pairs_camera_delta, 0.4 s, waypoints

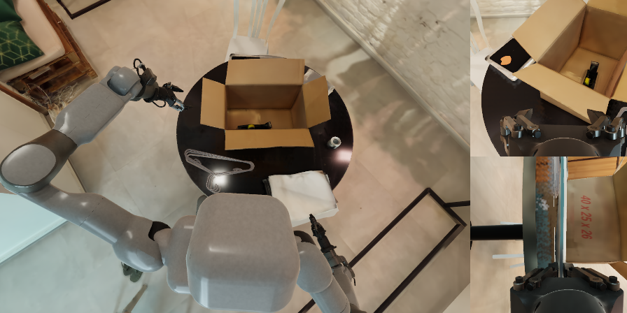R 382 294 1173, -34 -85 40, -3 -42 -91, 10. L -202 -243 965, 54 -7 84, 51 82 -26, 89. Camera 1251, 0 -30 -95

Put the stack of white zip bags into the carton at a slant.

R: position x=-4 y=-22 z=-57 rotation rx=+0.3 ry=-0.2 rz=+0.0 grip=-10 | L: rotation rx=+0.0 ry=-0.1 rz=+0.0 grip=+1
